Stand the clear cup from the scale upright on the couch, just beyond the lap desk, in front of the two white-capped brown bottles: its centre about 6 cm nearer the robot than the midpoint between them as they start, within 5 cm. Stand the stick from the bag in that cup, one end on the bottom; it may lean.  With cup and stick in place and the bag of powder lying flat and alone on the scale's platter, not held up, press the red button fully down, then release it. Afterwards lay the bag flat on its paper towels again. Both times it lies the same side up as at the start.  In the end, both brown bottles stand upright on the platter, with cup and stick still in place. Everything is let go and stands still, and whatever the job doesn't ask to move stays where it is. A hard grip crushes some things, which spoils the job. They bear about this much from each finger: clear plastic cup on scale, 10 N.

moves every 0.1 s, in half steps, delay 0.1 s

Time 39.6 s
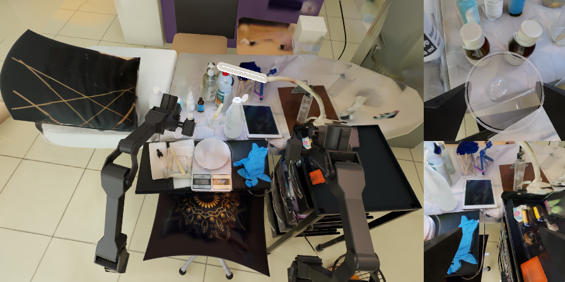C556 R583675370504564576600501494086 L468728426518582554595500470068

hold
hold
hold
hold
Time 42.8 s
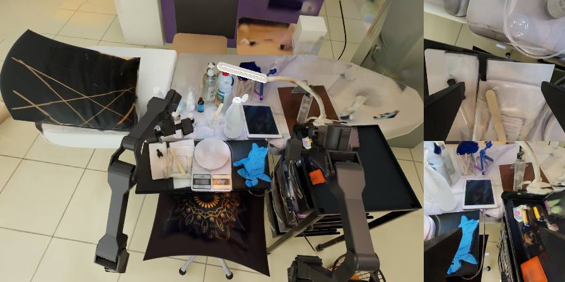C556 R583675370504564576600501494086 L464728406504599512595492531082

L492514465474470503500
L495508478484482503500
L498502491496492501500
hold
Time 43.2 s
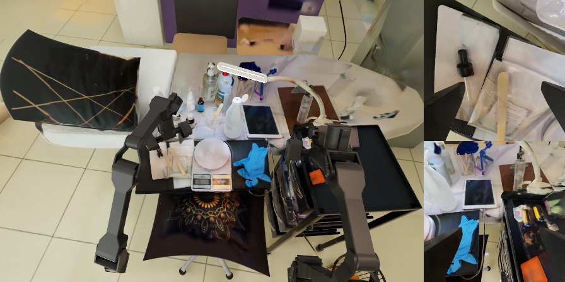C556 R583675370504564576600501494086 L462730399501600498588500547082

hold
hold
hold
R500500500500500500460 L501504502499500498460
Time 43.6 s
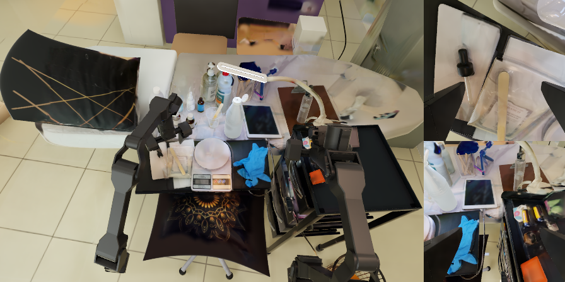C556 R583675370504564576600501494086 L462731399501600498588500548082

R500500500500500500460 L503508500497500500460
R500500500500500500460 L500510500496500498465
R500500500500500500477 L500510500496500498487
L500508500496500498508
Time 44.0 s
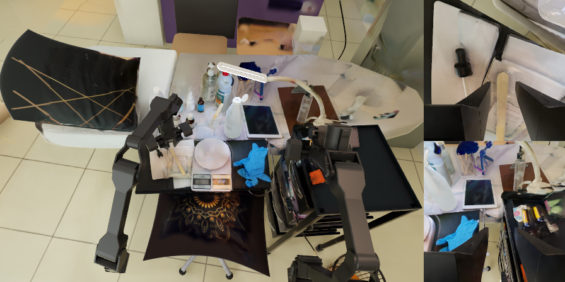C556 R583675370504564576600501494029 L463732399502600496588500548030

L502510499
L502508499496502498500
L500508500
L498510501496500498500
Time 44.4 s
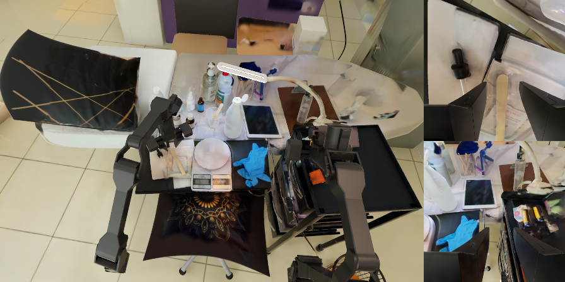C556 R583675370504564576600501494026 L463734399503600494588500548034

L502508499
L500508500
L500508500
L500506500
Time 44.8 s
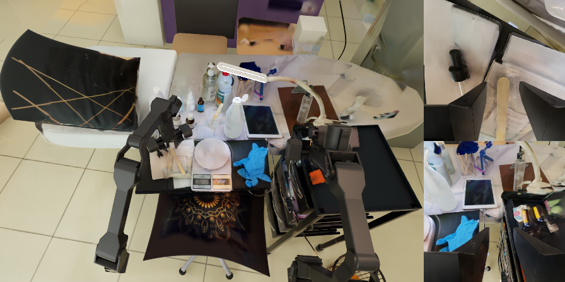C556 R583675370504564576600501494026 L463735399504600492588501548034

L500508500
L500506500
L500506500
L497506500
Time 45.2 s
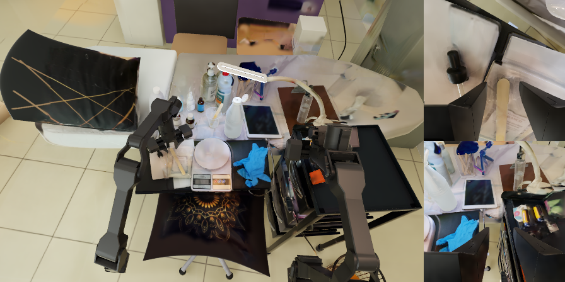C556 R583675370504564576600501494026 L463736399504600492588500548034

L500500500
hold
hold
hold
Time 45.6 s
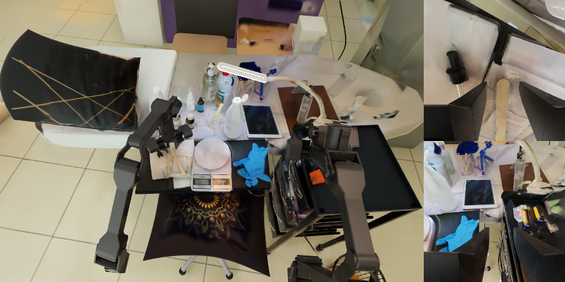C556 R583675370504564576600501494026 L463736399504600492588500548034

hold
L500502500500500500495
L500500500500500500495
L498500501500500500492
L500498500500500500492
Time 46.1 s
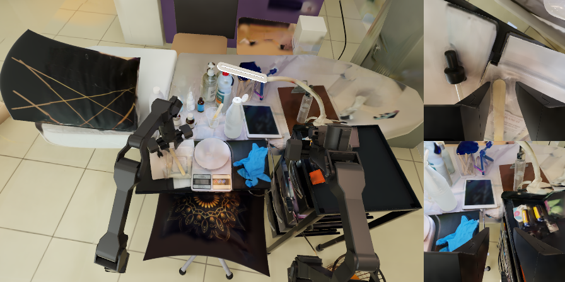C556 R583675370504564576600501494026 L463736399504600493588500548027

L500500500500500500495
L500502500500500500494
L500500500500500500492
L500500500500500500495
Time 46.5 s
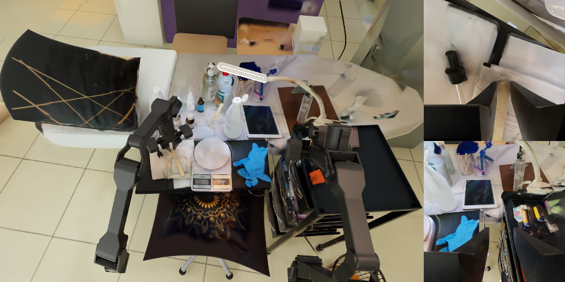C556 R583675370504564576600501494026 L463736399504600492588500548013

L500500500500500500495
L500500500500500500495
L500500500500500500495
L500500500500500500495
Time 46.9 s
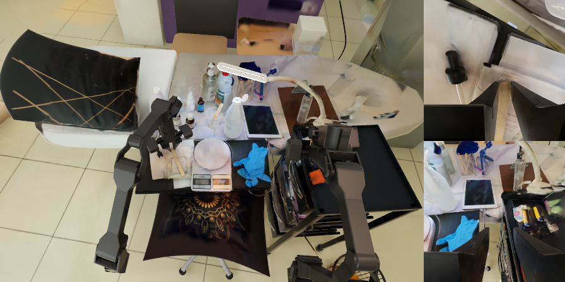C556 R583675370504564576600501494026 L463736399504600492588500548011

L500500500500500500495
L499470506517506502506
L501444514531510503500
L504430520539512504500
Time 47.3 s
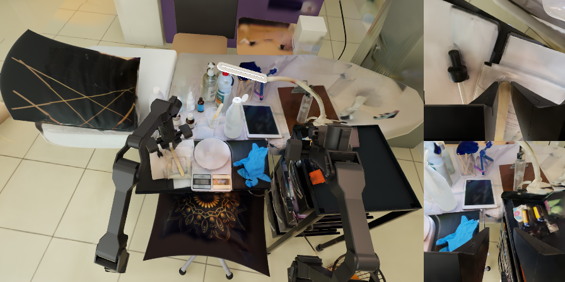C556 R583675370504564576600501494026 L463733400503600498589498546011

L502430522539512504500
L501436520539512504500
L502438524539512504500
L502440524539512504500
